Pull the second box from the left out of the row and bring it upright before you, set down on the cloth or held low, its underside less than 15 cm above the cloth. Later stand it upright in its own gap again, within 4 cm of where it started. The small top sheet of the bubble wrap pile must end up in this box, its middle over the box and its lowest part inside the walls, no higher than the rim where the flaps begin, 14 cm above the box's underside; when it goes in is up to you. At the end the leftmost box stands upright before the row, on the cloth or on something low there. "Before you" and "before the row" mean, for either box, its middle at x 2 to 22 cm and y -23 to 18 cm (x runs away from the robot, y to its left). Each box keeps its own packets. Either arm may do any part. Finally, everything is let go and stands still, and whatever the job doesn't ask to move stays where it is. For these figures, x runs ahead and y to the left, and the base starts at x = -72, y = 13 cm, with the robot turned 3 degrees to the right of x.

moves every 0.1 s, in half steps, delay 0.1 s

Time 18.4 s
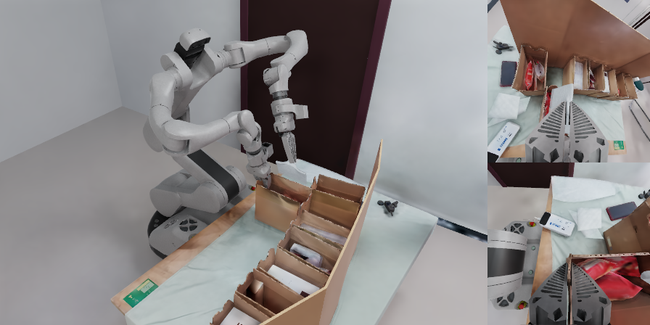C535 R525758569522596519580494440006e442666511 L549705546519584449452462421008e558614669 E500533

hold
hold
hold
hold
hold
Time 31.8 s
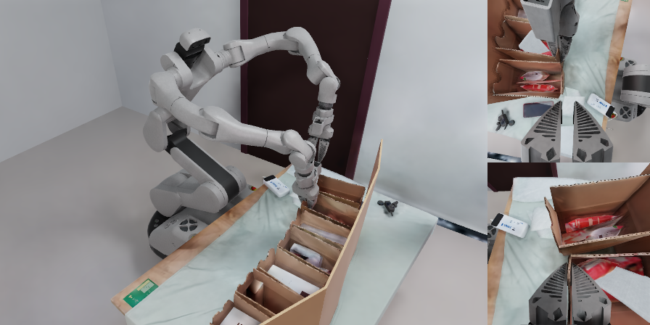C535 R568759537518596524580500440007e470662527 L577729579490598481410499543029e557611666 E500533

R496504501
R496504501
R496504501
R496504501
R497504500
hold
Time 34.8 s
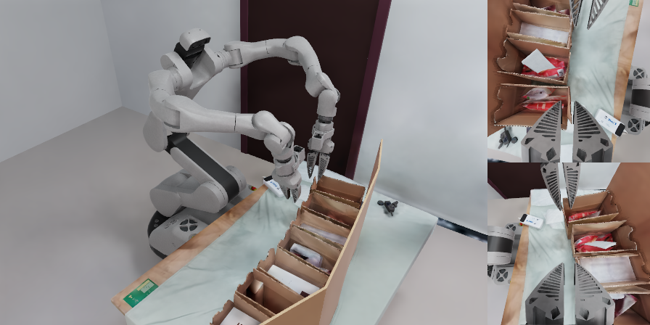C535 R544728514520594526577501436025e445644508 L575735556492598481409501542029e555617644 E500533

R442480439505506494500 L478586481e504564472
R453488450504506495500 L481580482e503562478
R474494472 L490576493
R491496492 L491564492
L493546490
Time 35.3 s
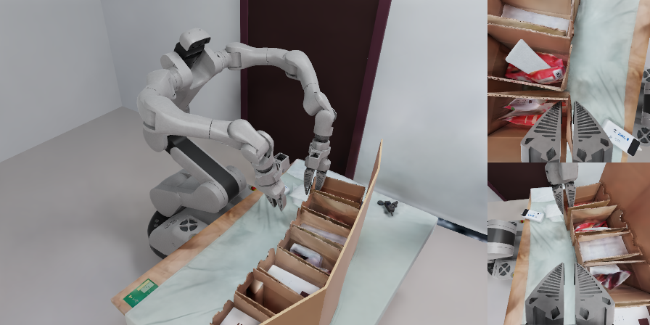C535 R532725502524593527574500433025e431642505 L572753552492598482409500542029e555629637 E500533

Re503480500 L494536492
Re503478500 L496526495
R513484498 L498520497
L499512498
R498504501 L499506498
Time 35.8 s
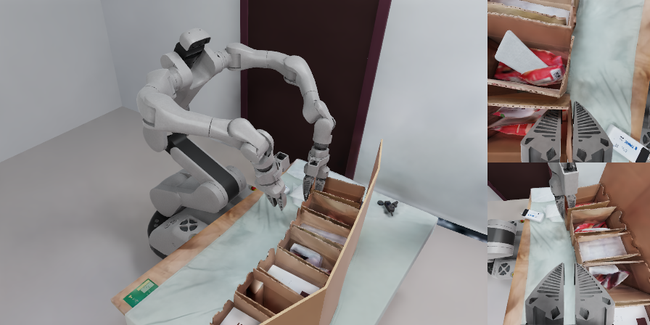C535 R532724502525593527575500433025e430640505 L572760550491598482409500542029e554634634 E500533

hold
hold
hold
hold
hold
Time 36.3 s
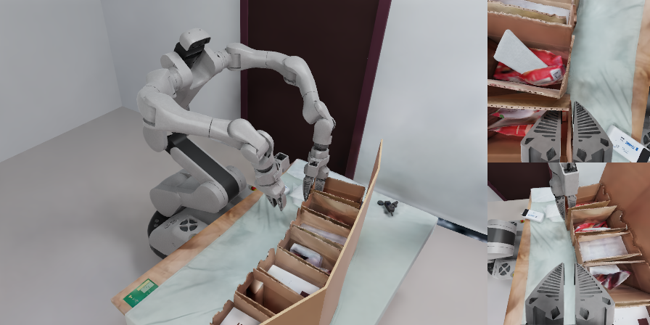C535 R532725502524593527575500433025e431640505 L572760550491598482409500542029e554635634 E500533

hold
hold
L498500501500502500471
L498500501500502500471
L497500500500502500491
L496500501499502498493
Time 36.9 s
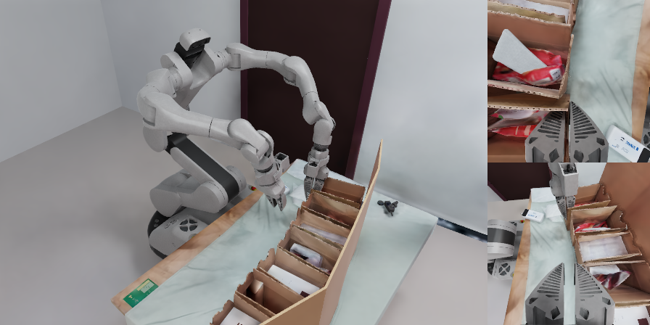C535 R532725502524593527574500433025e431640505 L572760550491598482410500543008e554634634 E500533

L494490502499502498493
L491480504499500498493
L488464507499498496493
L489452508497498492493
L486454511496500495493
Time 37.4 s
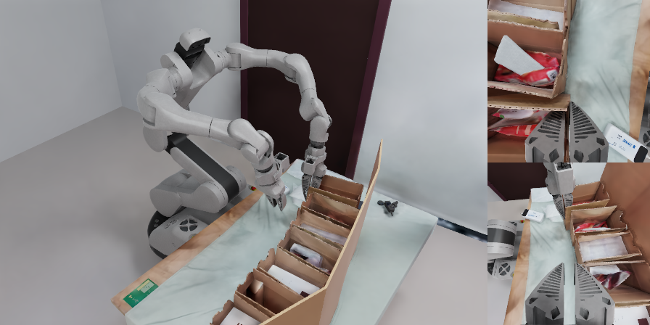C535 R532725502524593527574500433025e431640505 L569757551494598481410503544008e555632637 E500533

L484460515498500497493
L472472519
L461480524
L444488535
L434488539
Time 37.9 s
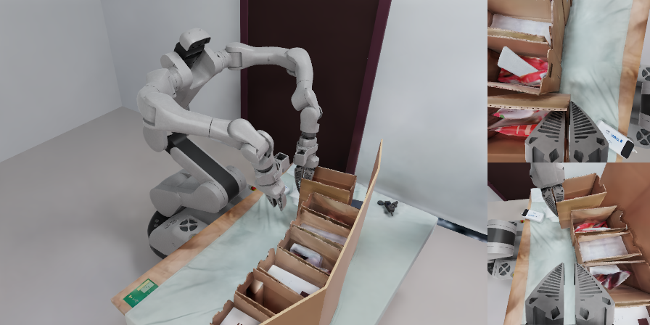C535 R532725502524593527574500433025e431640505 L561750555496598479410506544008e558628645 E500533

L425496546
L423500547
L418502551
L412504553
L408508554e504516515
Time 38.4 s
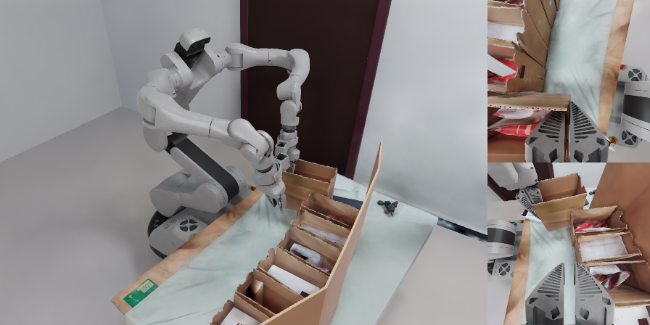C535 R532725502524593527574500433025e431640505 L541748565496598478410506543008e560631653 E500533

L405508553e500504503
L423498527
L439494505
L445502486
L450504470e480464443
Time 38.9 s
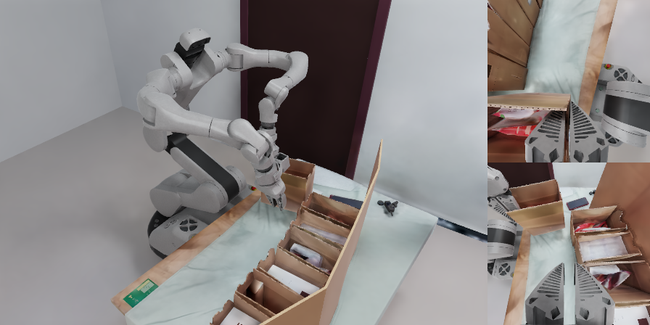C535 R532725502524593527574500433025e431640505 L521750574496598480410505543008e560633652 E500533

L452508449e472460426
L453502433
L450510433
L447520442
L454522455e463498438
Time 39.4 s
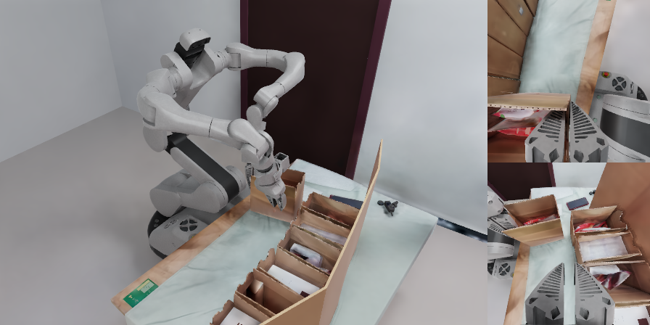C535 R532725502524593527574500433025e431640505 L509753561497598480410506543008e554630635 E500533

L462520466e469494451
L478512474
L488512481500500503493
L492516489502500506493
L496516491504500505493
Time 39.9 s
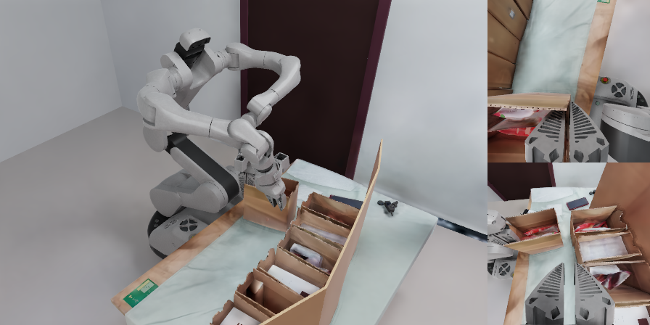C535 R532725502524593527574500433025e431640505 L502758554495598480410504544008e548631626 E500533

L496512495504500505493e490494490
L499508496e491488492
L501500492
L502498493
L502498493
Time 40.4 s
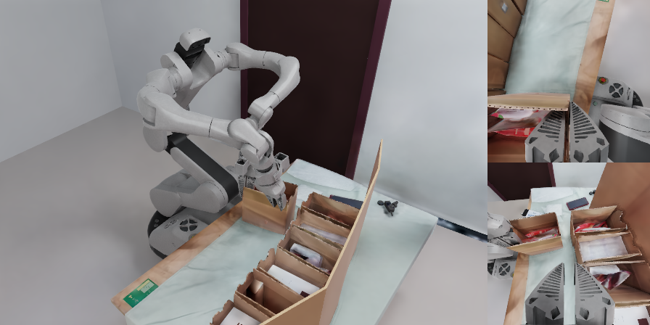C535 R532725502524593527574500433025e431640505 L501761554492598483410500544007e547631624 E500533

L502498493
L504500495
L504500495
L504498495
L504498495
L504500495
L504500495
L504498495
L504498495
L504500495
L504498495498498501522
L504498495498498501522
L502500496500500500518
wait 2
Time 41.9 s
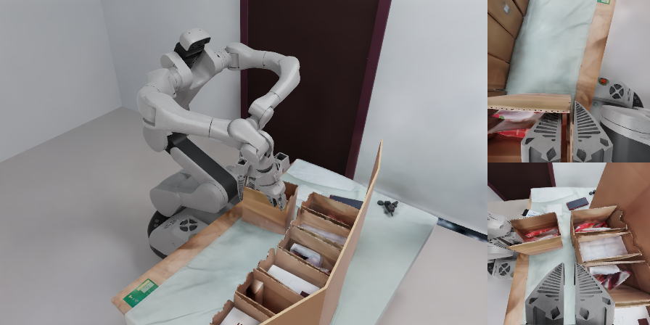C535 R532725502524593527574500433025e431640505 L502760553492598482410500543028e547631624 E500533

hold
hold
L502484503
L503468508
L502440513
L506420518
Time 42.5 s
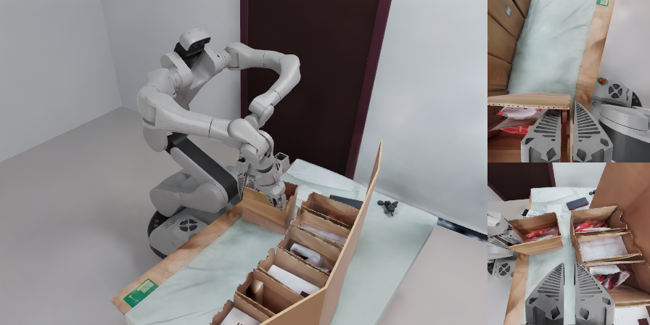C535 R532725502524593527574500433025e431640505 L502756554491598482410500543028e547628626 E500533

L508414517
L508416517
L505418516e492426529
L502422516e486426528
L498430511
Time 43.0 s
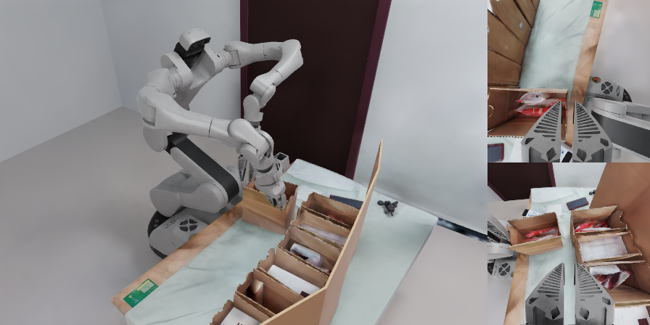C535 R532725502524593527574500433025e431640505 L503737559491598483410500543028e547614632 E500533

L496442508
L498468507
L500488503
L496498505
L496498505
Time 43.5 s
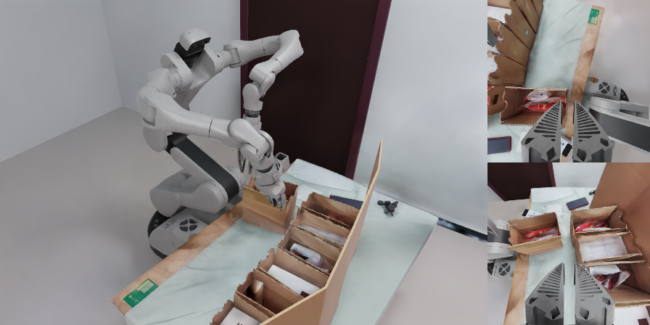C535 R532725502524593527574500433025e431640505 L502728560492598482410501543028e546606635 E500533

L495498504
L497498502
hold
hold
hold
hold
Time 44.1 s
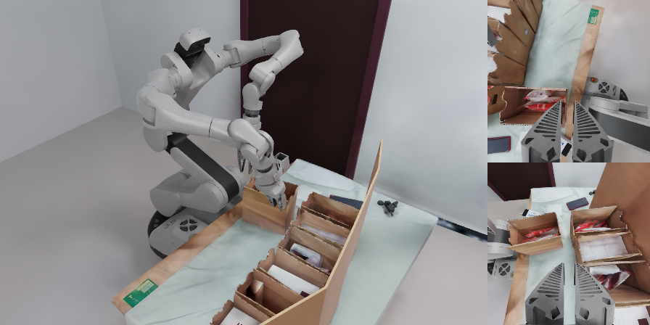C535 R532725502524593527574500433025e431640505 L502727560492598482410500543028e546606635 E500533

hold
hold
hold
hold
hold
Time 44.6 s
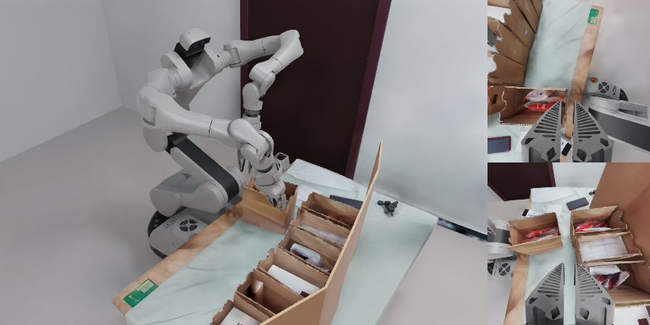C535 R532725502524593527574500433025e431640505 L502727560492598482410500543028e546606635 E500533

hold
hold
hold
hold
hold
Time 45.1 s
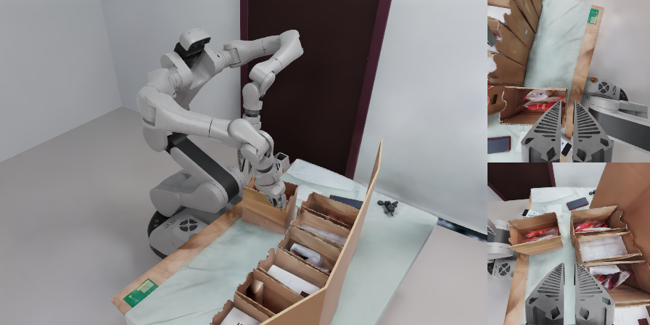C535 R532725502524593527574500433025e431640505 L502727560492598482410500543028e546606635 E500533

done
